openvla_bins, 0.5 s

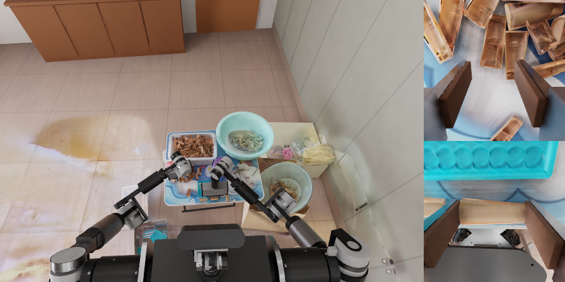R 13 329 1396, -1 57 82, 100 -5 5, 47. L -186 224 1442, -3 51 86, 92 -32 23, 34. Camera 1357, 1 -57 -82

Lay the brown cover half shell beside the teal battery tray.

128 129 130 128 128 128 142 128 130 133 128 128 128 118
